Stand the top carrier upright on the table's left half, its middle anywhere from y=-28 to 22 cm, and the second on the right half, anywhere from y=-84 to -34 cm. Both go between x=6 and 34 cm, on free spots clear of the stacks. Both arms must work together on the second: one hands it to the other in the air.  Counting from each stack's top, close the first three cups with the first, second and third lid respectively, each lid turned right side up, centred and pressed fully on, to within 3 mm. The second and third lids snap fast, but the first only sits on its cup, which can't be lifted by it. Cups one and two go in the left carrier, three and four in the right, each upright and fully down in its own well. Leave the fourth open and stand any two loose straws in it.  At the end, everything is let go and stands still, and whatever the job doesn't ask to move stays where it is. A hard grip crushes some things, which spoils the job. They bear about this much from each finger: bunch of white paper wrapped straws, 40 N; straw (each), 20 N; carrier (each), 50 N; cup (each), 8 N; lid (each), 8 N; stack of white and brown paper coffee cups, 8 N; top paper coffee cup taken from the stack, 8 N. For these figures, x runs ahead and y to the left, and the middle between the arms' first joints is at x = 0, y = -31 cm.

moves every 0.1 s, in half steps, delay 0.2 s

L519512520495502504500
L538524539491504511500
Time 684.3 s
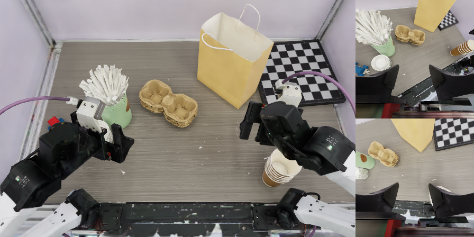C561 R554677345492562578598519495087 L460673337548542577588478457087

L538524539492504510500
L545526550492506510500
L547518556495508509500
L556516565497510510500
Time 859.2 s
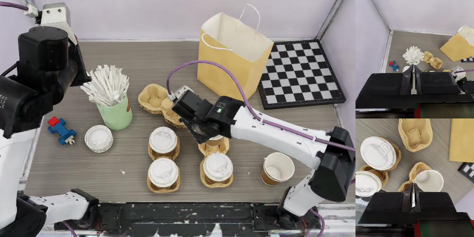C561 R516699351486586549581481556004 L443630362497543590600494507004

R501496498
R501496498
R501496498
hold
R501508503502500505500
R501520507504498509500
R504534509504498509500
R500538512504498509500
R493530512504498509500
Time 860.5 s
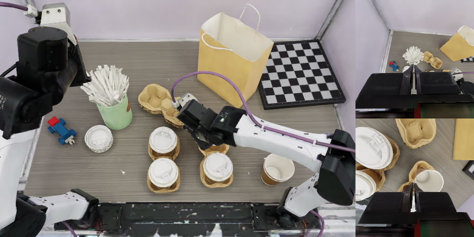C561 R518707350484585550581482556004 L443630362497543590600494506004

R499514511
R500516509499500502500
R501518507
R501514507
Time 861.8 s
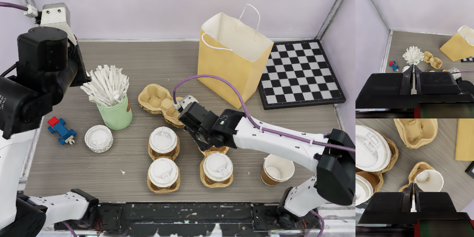C561 R518710351483585550581483556004 L444630362497543590600494506004

hold
hold
hold
R500504500
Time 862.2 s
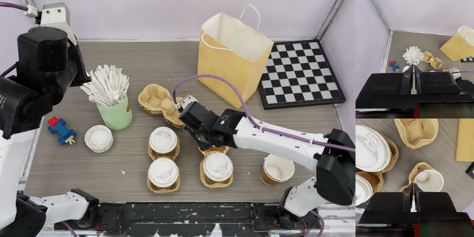C561 R518711351483585550581483556004 L444630362497543590600494506004

R500506500
R500508500
R500508500
R500510500
R501510498
R501512498
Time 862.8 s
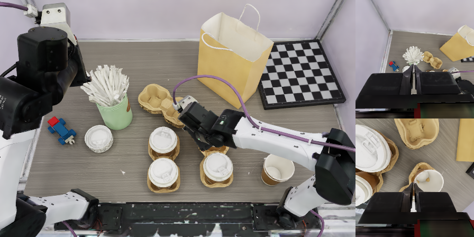C561 R518711351483585550581483556004 L444630362497543590600494506004

R501512498
R500508500
R500506500
hold
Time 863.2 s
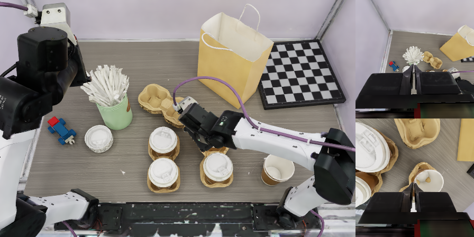C561 R518713351483585550581483556004 L444630362497543590600494506004

hold
R501504498500500500520
R501502498500500500520
R500502500500500500516
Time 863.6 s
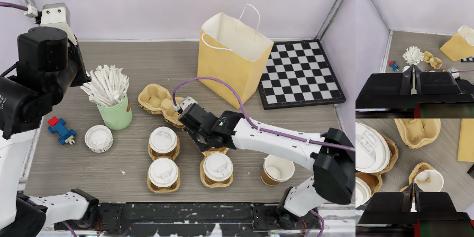C561 R518713351483585550581483556007 L444630362497543590600494506004

R500498500
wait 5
R504486497499500497500
R510474494497500496500
R504456497
R496438503502500501500
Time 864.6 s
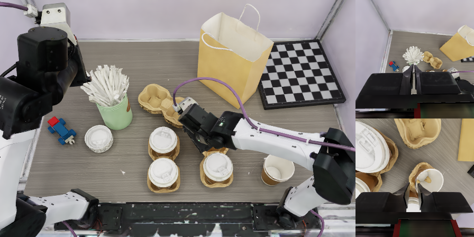C561 R519713351484585549581483556023 L444630362497543590600494506004

R493442505
R496462503
R505478496
R504480497
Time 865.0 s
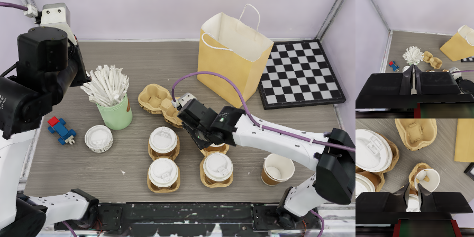C561 R518708351483585550581483556023 L444630362497543590600494506004

R503478499
R500478500
R500478500
R499480502
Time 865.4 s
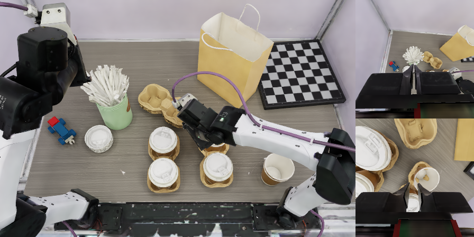C561 R519708351485586549581482556023 L444630362497543590600494506004

R499488502
R499496502
hold
R501504503
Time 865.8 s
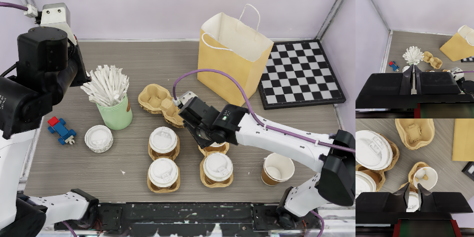C561 R518705351483585550581483556023 L444630362497543590600494506004

R501504503
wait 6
R524498502500498509500 L524496493500510500500
R548492504501496519500 L550492484499520502500
R575486505502494529500 L577488476499530502500
R587478504503492536500 L580486471498530504500
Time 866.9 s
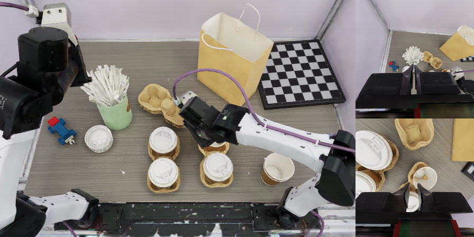C561 R521706352482585550581484556023 L447630362502543590600494501004

R563476503506488535500 L560486474498522504500
R555484500504484534500 L554494477498520504500
R554492498502482533500 L555502480498520504500
R550498496500482532500 L551504482499520502500
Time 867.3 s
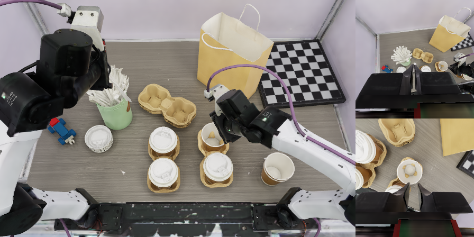C561 R536700353471579554584494553023 L462629358519544588598496481004

R553492495501480535500 L560510487499522502500
R549486495505476537500 L567518494501526503500
R542490494503476536500 L570522497499526502500
R515496490503476527500 L581528499498532504500
